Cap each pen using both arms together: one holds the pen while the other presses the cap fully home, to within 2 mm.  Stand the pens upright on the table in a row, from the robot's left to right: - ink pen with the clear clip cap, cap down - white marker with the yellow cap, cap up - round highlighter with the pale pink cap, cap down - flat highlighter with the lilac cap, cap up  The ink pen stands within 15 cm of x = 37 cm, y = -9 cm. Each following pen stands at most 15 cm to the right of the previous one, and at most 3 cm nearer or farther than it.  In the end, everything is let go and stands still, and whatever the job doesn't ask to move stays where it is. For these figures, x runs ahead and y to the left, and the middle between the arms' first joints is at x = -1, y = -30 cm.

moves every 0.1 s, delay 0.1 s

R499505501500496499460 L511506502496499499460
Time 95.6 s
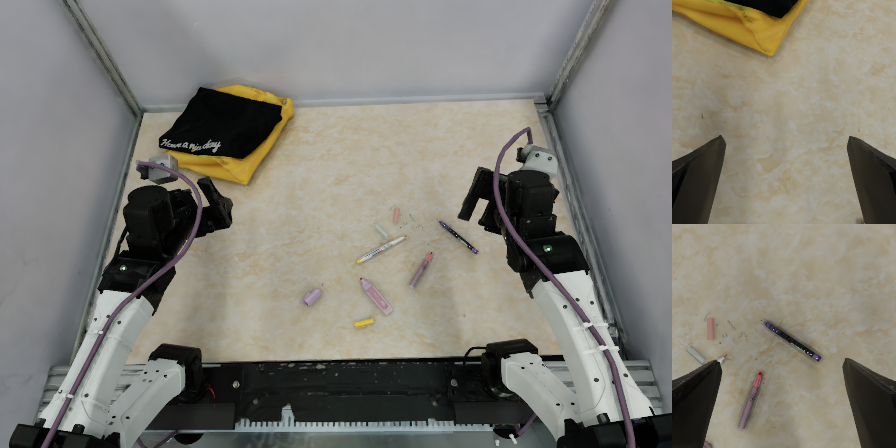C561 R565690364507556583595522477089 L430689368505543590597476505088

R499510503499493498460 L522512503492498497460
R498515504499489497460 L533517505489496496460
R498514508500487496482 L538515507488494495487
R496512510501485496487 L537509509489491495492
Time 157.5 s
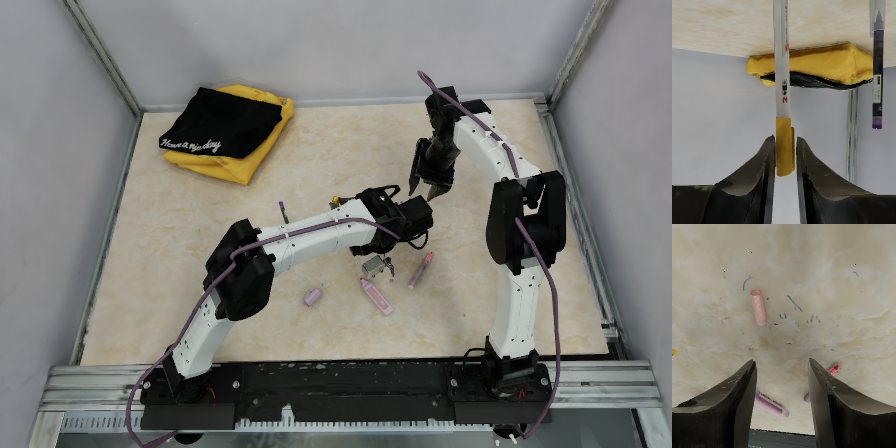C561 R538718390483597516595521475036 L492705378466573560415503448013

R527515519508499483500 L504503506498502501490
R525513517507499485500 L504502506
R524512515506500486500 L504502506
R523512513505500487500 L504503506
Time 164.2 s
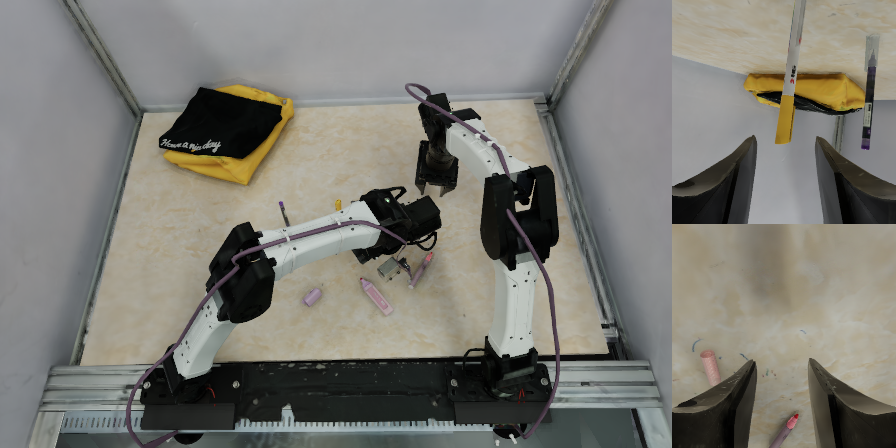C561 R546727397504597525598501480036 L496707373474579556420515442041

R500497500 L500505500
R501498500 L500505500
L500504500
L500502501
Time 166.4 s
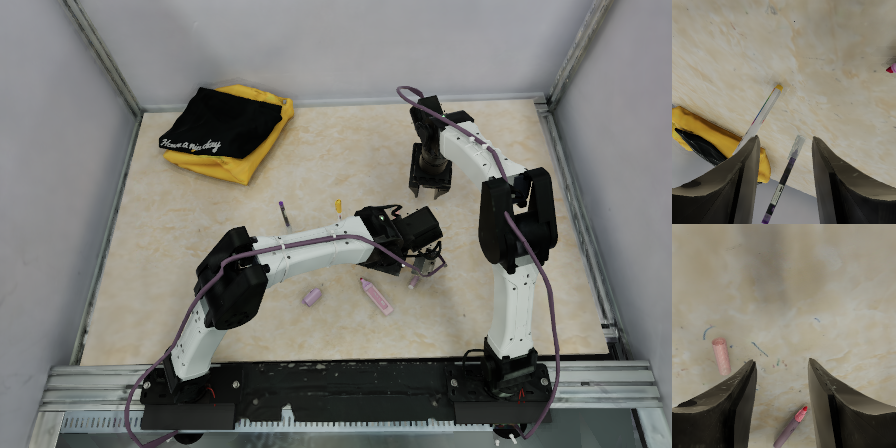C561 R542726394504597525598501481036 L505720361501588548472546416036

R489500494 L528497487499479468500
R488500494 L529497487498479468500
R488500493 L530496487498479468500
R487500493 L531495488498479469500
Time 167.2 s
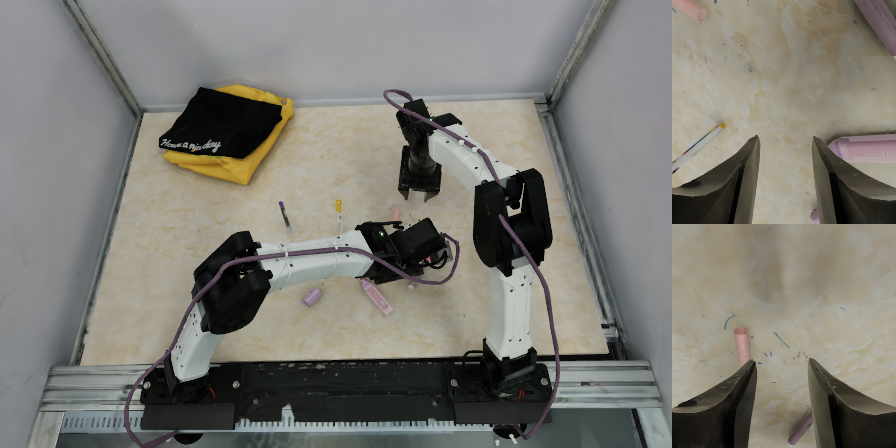C561 R536726392504597526598501482036 L515728354518586548524544413036

R487503495 L533491492498478469500
R486504495 L533490493498478469500
R486505496 L533489494498478469500
R486507496499502500500 L532490496498477470500
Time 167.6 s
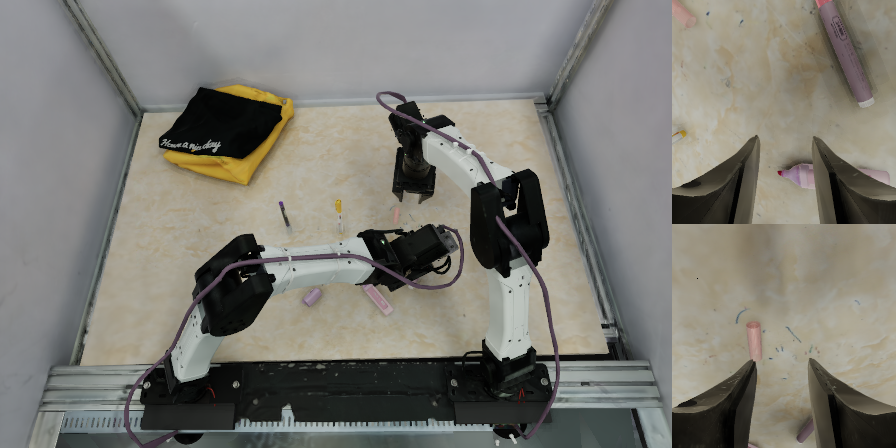C561 R533726391504597526598501482036 L522730351525583550549534419036

R487509497 L531490497498477471500
R487511497 L530491499498476471500
R488514498 L527494501499477473500
R490514499 L520496502500481479500
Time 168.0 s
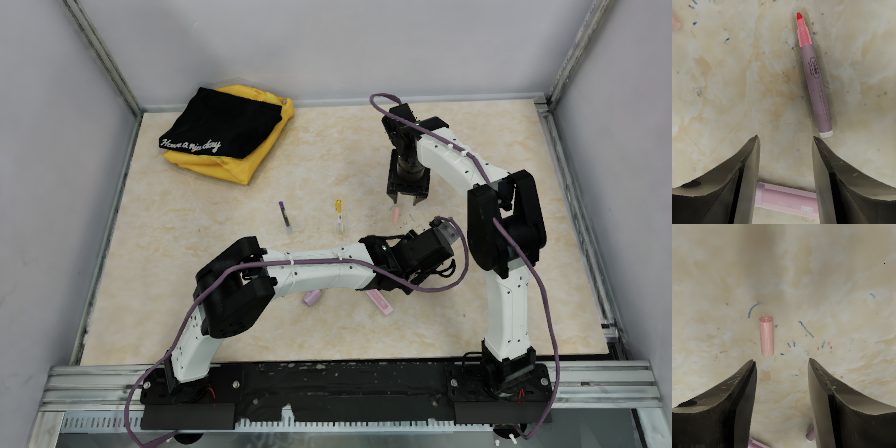C561 R530726390503596526598502481036 L529730349532579553569518430036

R492517499 L517498503501484482500
R493519500 L515500504501486484500
R494521499 L513502503502488487500
R494522499 L511505503502491490500
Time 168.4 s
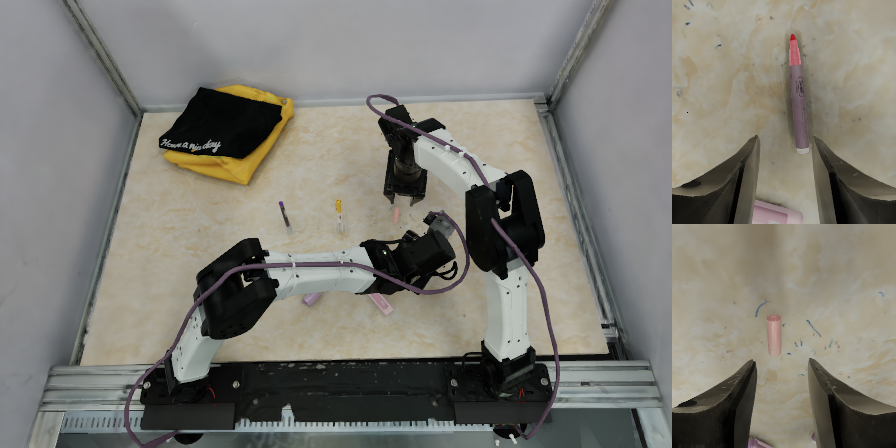C561 R528726390503596527598502481036 L533730349535575556580507440036

R494524499 L509507503502494492500
R495525499 L508508503503496494500
R495524499 L506507503503496495500
R496523499 L506504503503497495500
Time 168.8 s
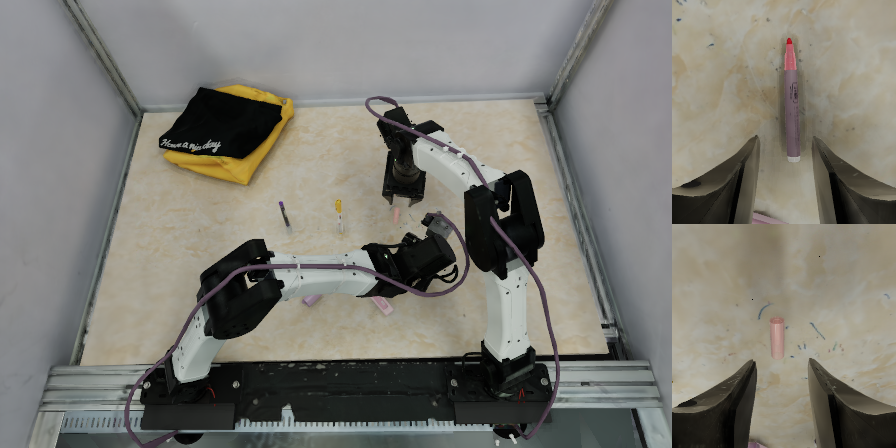C561 R528727390503596528598503480036 L534732349535574557582504443036

R496522498497501499500 L505501503503497495500
R496520498 L505499503503498495500
R496520498497501499500 L505498503503498496500
R496518499 L504498503503498496500
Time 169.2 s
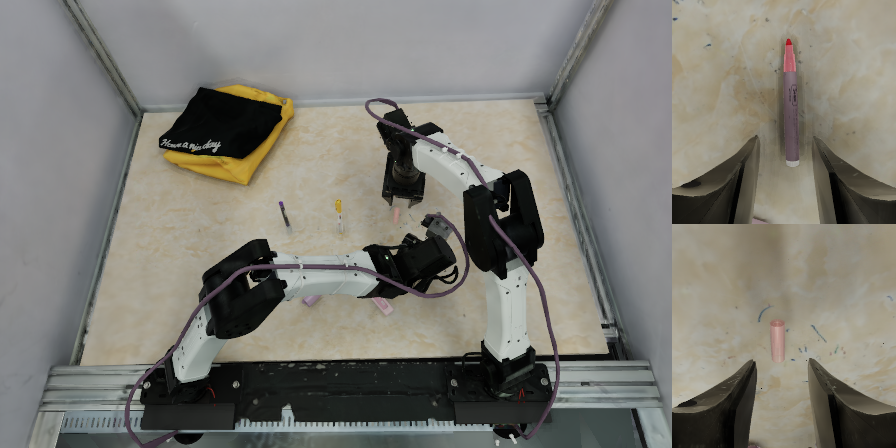C561 R527728390503596528598503480036 L535733349536574557583504444036

R497517499 L504498502503498496500
R498512499 L503498501502498497500
R499504499 L503497501
L503496502
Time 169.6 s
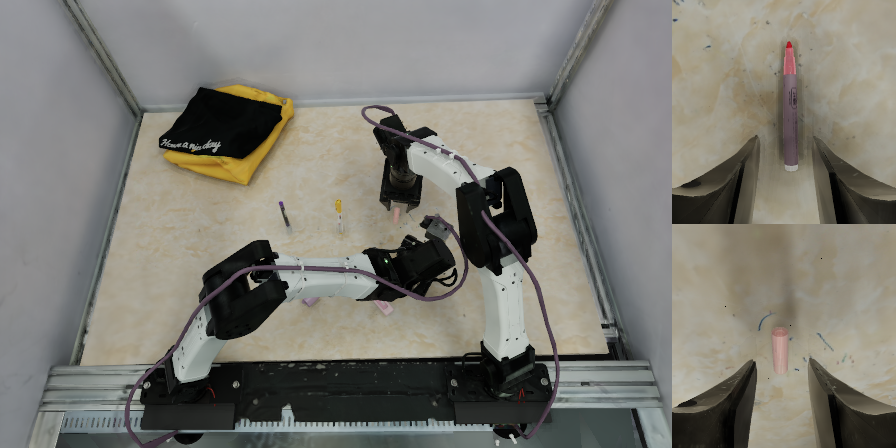C561 R527733390504597525598501480036 L535734349536572559584503445036

R500498500 L502497501
R501498500 L501498501
R501498500 L501498501
R501498500 L501498500
R501498500 L501498500
R501498500 L501498500
R501498500 L500498500
R501498500 L500498500
R501498500 L501498500
R500498500 L501498500
R500497501 L500498500
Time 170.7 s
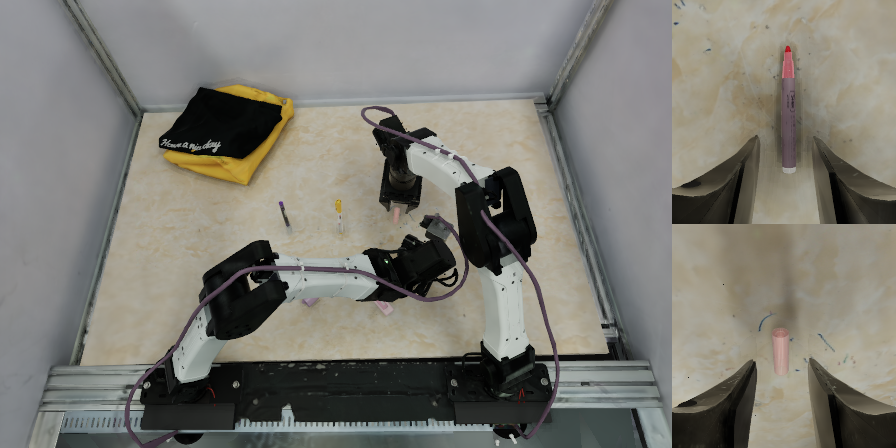C561 R526734390504597525598501479036 L536733350537571560584502446036

R500497501
R500497501
R500497501
R500497501
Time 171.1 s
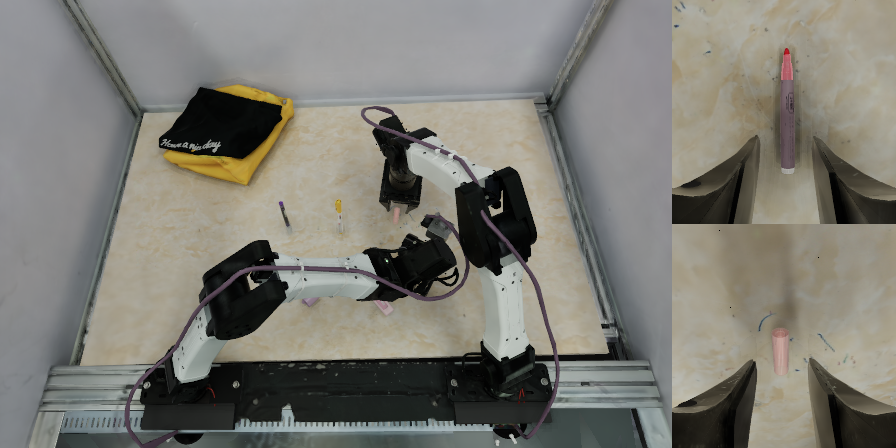C561 R526734390504597525598501479036 L536733350537571560584502446036

R500497501
R500497501
R500498501
R500502500 L500504499
R499506500 L501509497
R499511500 L501514498
R499516500 L501519498
R499517500 L501522498
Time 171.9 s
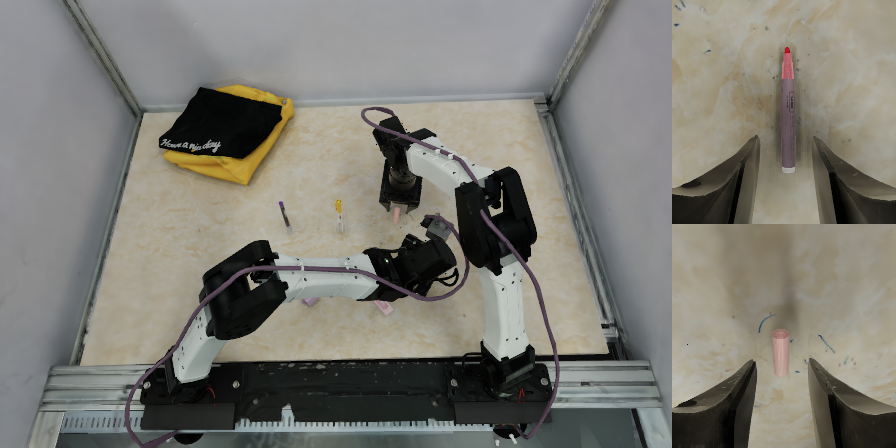C561 R526734390504597525598501479036 L536733350537571560584502446036

R499518501 L499525497
R499517501 L498525497
R499518500 L498522497
R499517499500500500493 L499518497500501500493
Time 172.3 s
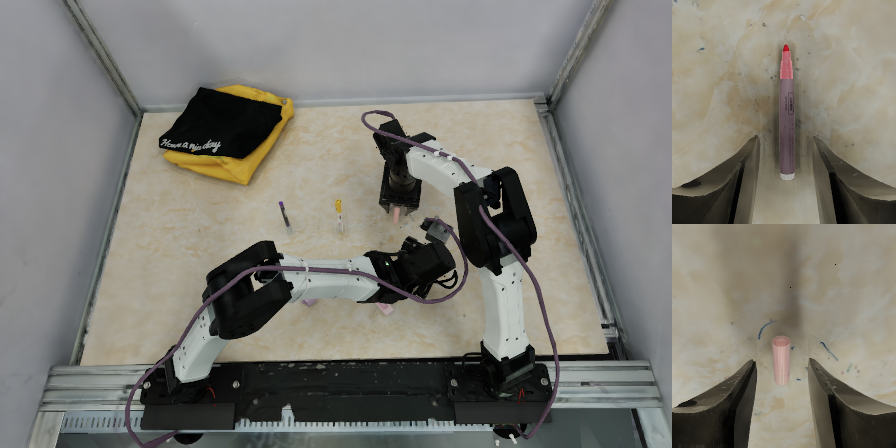C561 R526736390503596526598502479036 L536736350537571560584502446036

R499516499499500499493 L499516497500501500493
R500514499499500499490 L499515497500501500490
R499512500499500499495 L499514498500501501494
R499512499 L499514497500501501495
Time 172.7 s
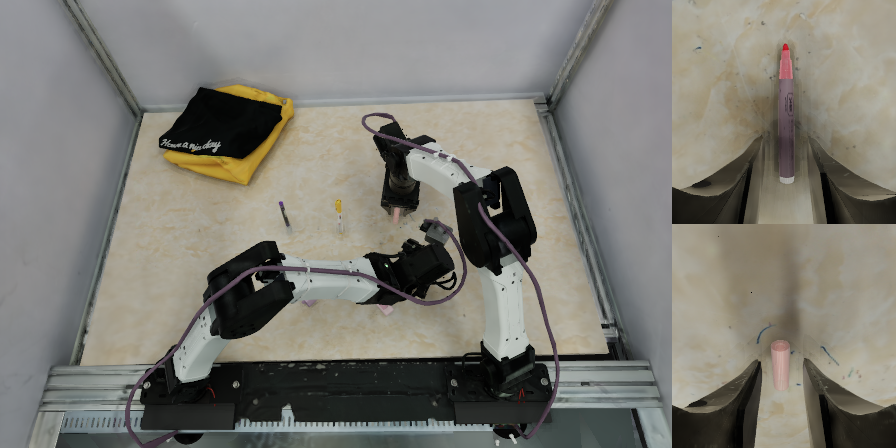C561 R526737390503596527598502479028 L536737350537570560584502446027

R499512499 L498514497
R499512498 L498513497
R500512497 L499508498
R500510496498500499474 L500504499500501501476
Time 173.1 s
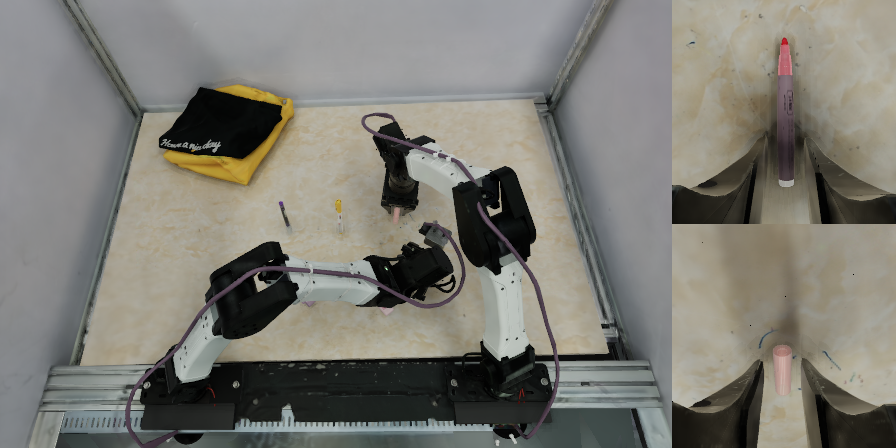C561 R526738391503596528598502479026 L536740349537570560584502446024

R500505497499500500474 L498504499499500501476
R498503498499500501484 L497504499499500501485
R497503498499500501489 L497504499499500502490
R497503498499500501489 L497504499499500502490
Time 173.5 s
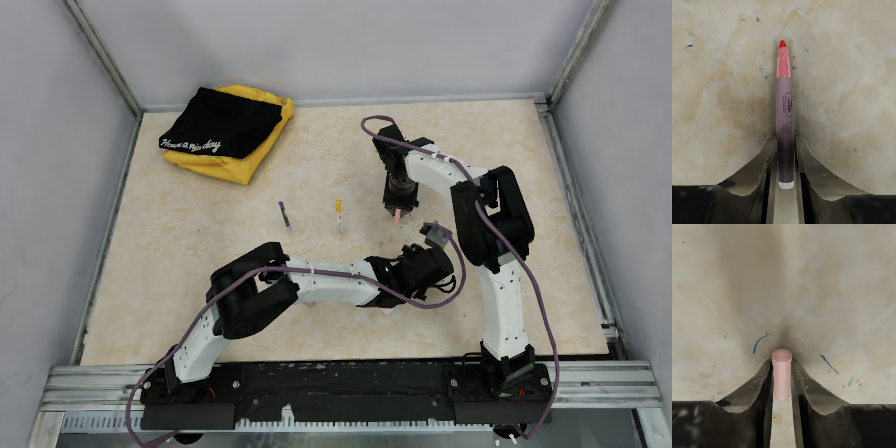C561 R527740390505596527598501479012 L537740349538570561584501446011

R497503498499500501489 L497504499499500502490
R497497498 L497498499
R498492498 L497493499
R499480497 L496482499
R501468496 L495472499
R503460495 L494464500502505507490
R506451497 L493457502505510512490
R505454501502500502490 L496457503505510509490
R504458502504500503490 L501459503505507504490
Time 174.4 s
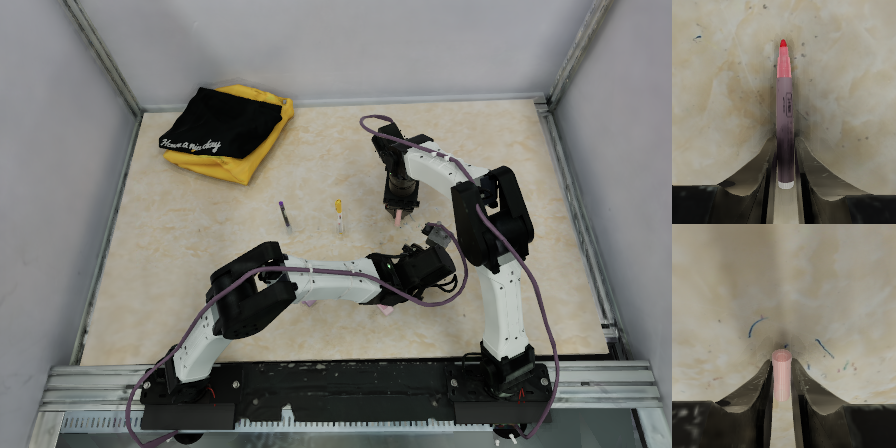C561 R527737388506597522598498480012 L534739349533574559581510443011

R503462504505500503490 L505462503504504499490
R503466505505501503490 L507463504504502496490
R504469505504501502490 L511461505504502494490
R504469505504501502490 L512460505504501492490
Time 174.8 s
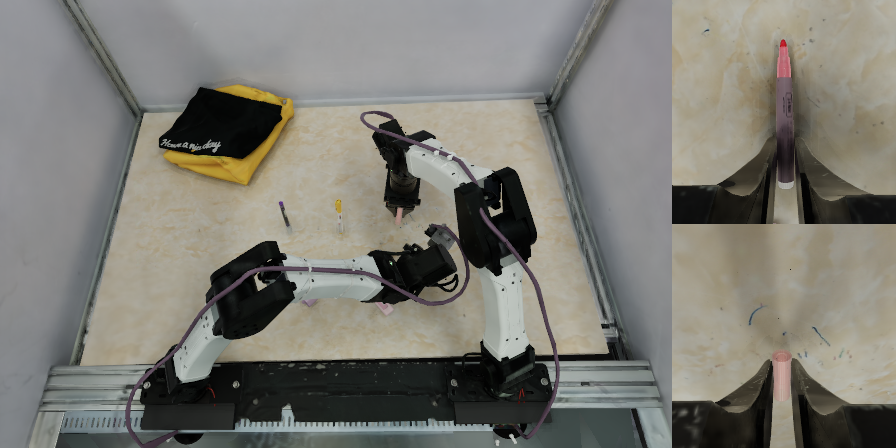C561 R527735387506597522598499480012 L531738349529576558578516439011

R502471506505500502490 L512462505504501492490
R501477507505500502490 L509470503503500493490
R502489504 L505485502502500496490
R502500502
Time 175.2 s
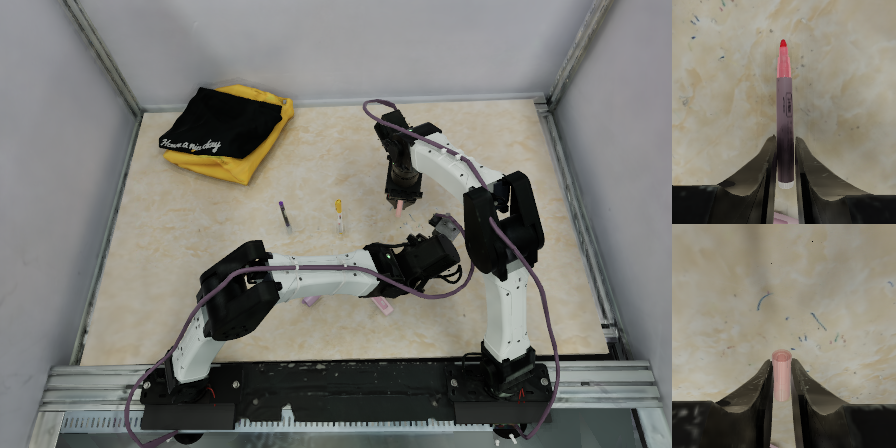C561 R527726388503596527598502479012 L535728350536572560578512439011

R502507500 L498510500
R501507499 L498510500
R500507500 L498510500
R500507500 L498510500
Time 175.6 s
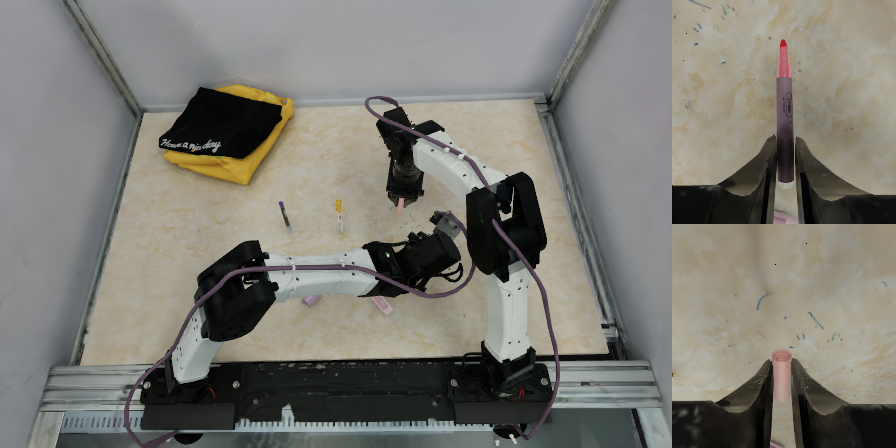C561 R528726388503596527598502479012 L535726350537571560578512439011

R500507500 L498510500
R500507500 L498510500
R500507500 L498510500
R500506500 L498509500
R500503500 L498507500
L498503500
hold
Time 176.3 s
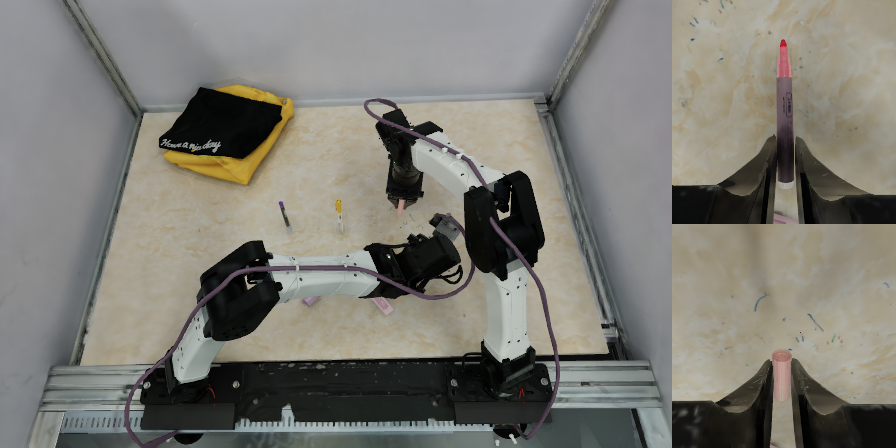C561 R528727388504596526598501479012 L535729350535572560578513439011

hold
hold
hold
hold
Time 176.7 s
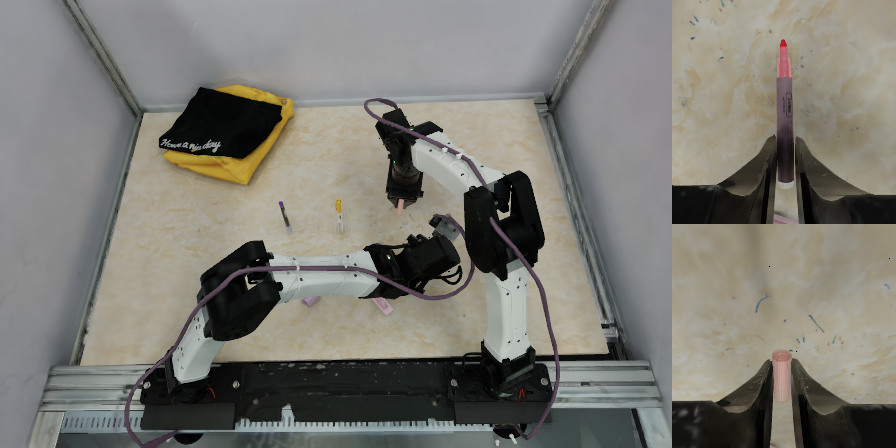C561 R528727389504596526598502479012 L534729350535572560578513439011

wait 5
R503492497498502504490 L498491502502505506490
R506484495498504507490 L495484503505509511490
R509477493496507511490 L493478505508514517490
R511469490496509514490 L492471506509516519490
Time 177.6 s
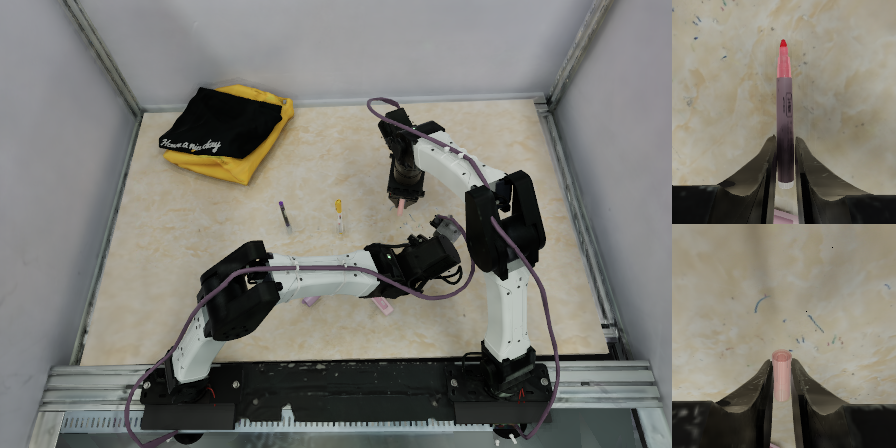C561 R529727389502597525597504478012 L533728350534573560575518436011

R509463488496510516490 L490470507510518521490
R507461486496510517490 L487471506510519522490
R505463484495510517490 L484472507510519523490
R504467483493510517490 L483470507510519523490
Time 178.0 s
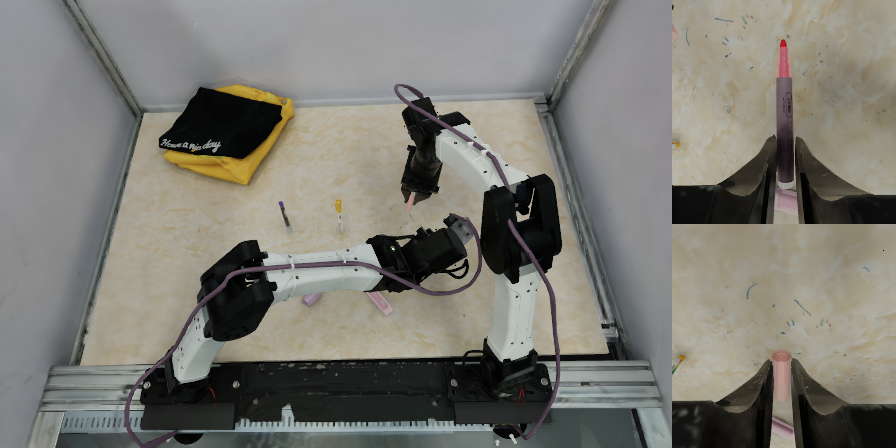C561 R533720388492597522594515469012 L531722352531573561560535428011

R503469482492511517490 L484466508510519523490
R502469482492512517490 L484462509510519522490
R500468483492512517490 L484460509511520522490
R499467483493512517490 L482459509511520522490
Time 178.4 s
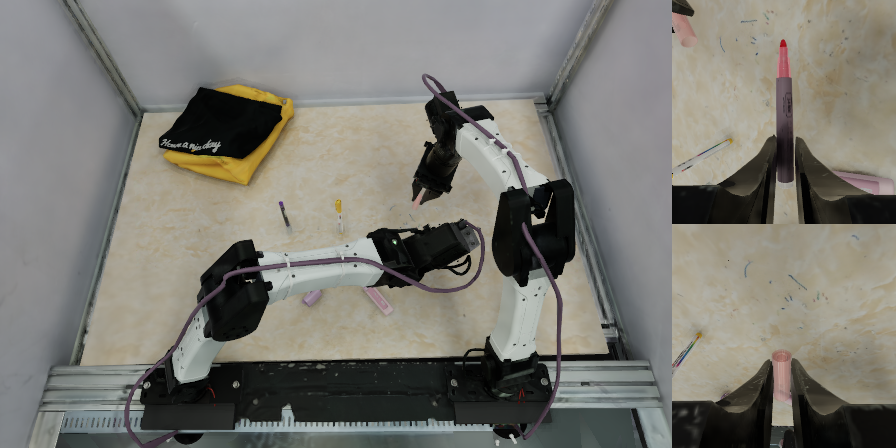C561 R536715385482597516587524458012 L528716355526574562538551423011

R497468483492513518490 L481457510510519522490
R496468483492513518490 L482452510510519521490
R495470483491513518490 L483448511511519520490
R493472482490513518490 L481448511511519520490
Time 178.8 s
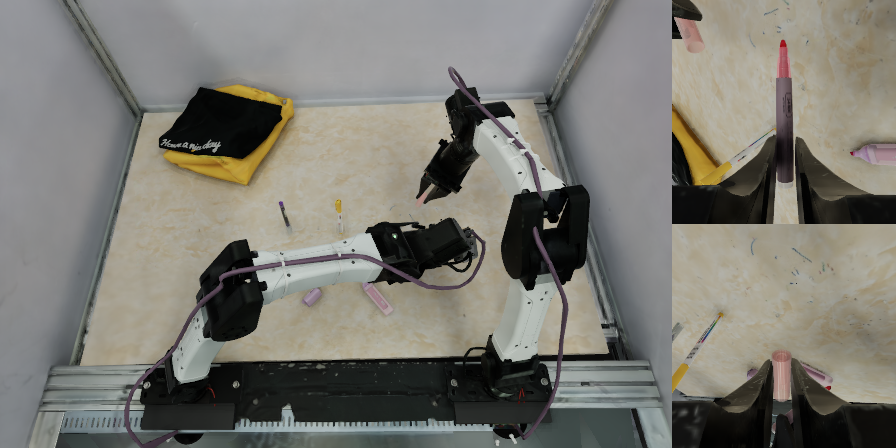C561 R537709382470595513578532446012 L524709357522574564512563423011

R491474482489514518490 L480448511511519521490
R490475481488514518490 L481448512510518521490
R488475482488514518490 L481448512510518521490
R487475483487515518490 L481448512510518521490
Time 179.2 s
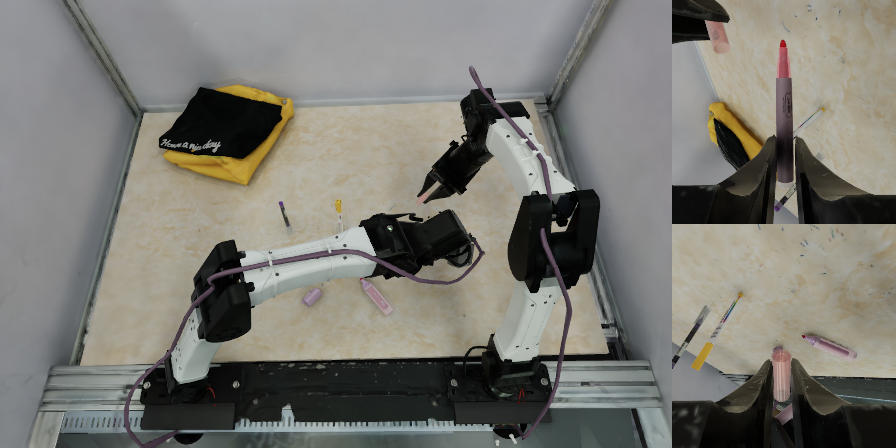C561 R537704380459591509566536434012 L521699360520572566486569429011

R485475483487515518490 L480449511510518522490
R484476484487515519490 L481448510510518522490
R482476485486516519490 L481447510511517522490
R482475486486516519490 L480448510511517523490
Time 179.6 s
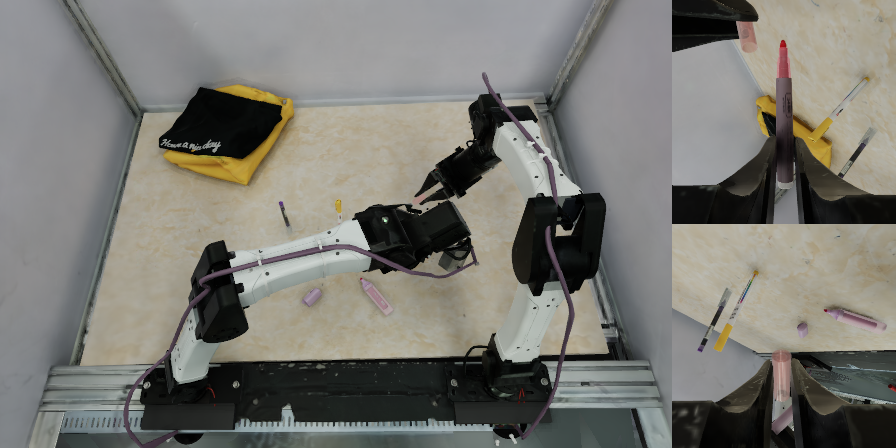C561 R535701377449586506551536422012 L519689363517570569461569439011

R480475489486517519490 L480449510510516523490
R480475490487517519490 L481449510510516523490
R479474492487517520490 L482451509510515523490
R480474495488517520490 L482456509510515524490
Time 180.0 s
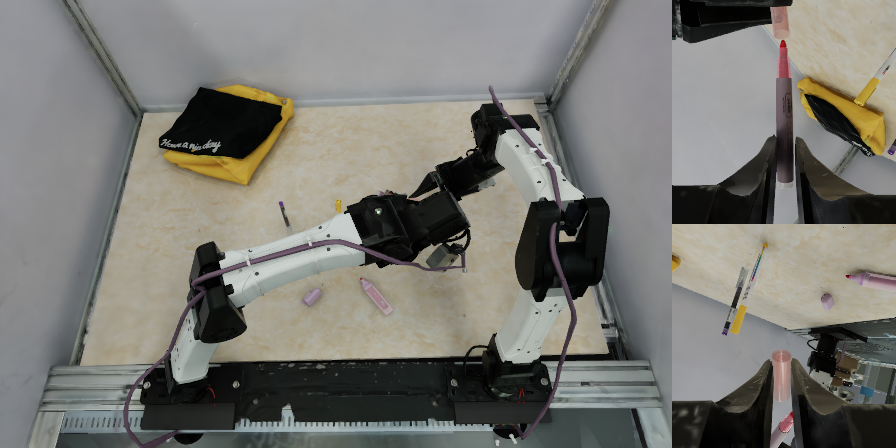C561 R531699374439579503534530411012 L517678365515567573439564454011

R483476497491513516490 L483466507507511519490
R484477498491513516490 L485469506507510519490
R484476498491512516490 L486470506507509517490
R485478497491511515490 L487472506507508516490
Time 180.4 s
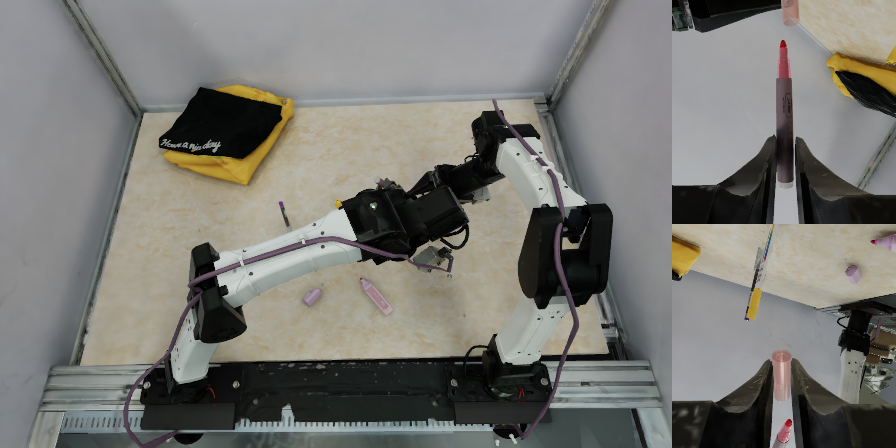C561 R527696374431572504519524405012 L516671367512564575423555466011

R485477497491511515490 L488475505507509516490
R486476497491511515490 L489477505507509517490
R487476496493508513490 L489478504505506512490
R487475496496505510490 L489480503504504508490
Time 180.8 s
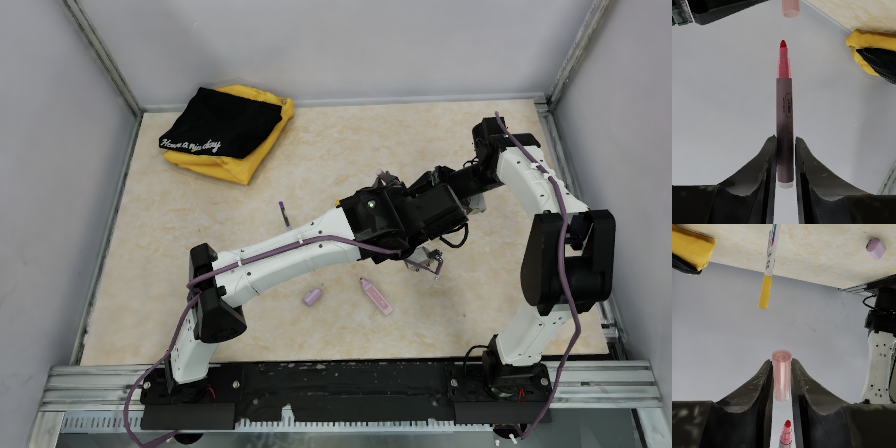C561 R526694374425566507506517402012 L516668368510562578414545476011

R487475497498502508490 L490482502502502504490
R488479496499501507490 L490483502502501502490
R490481495499500506490 L490483502
R492482496500500506490 L490483502
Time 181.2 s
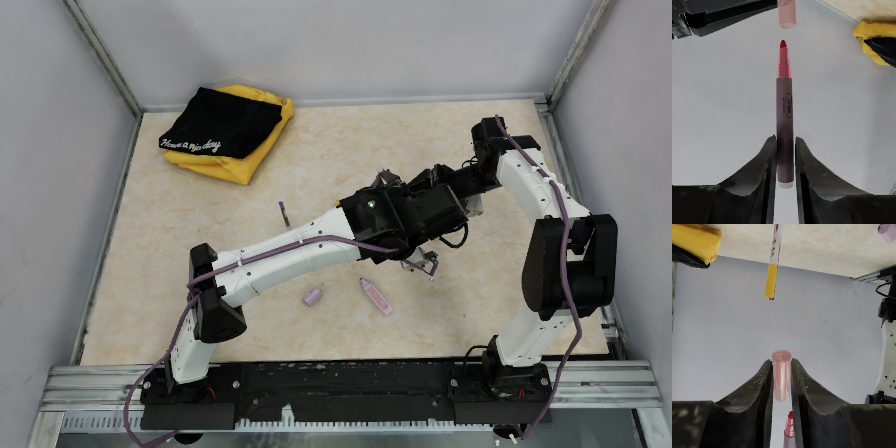C561 R524692375424564508502515401012 L516667368509561578411540479011

R493483495500499506490 L490484502
R493484495500499506490 L491487502
R493484495500499505490 L494492501
R493486495500499505490 L498499501
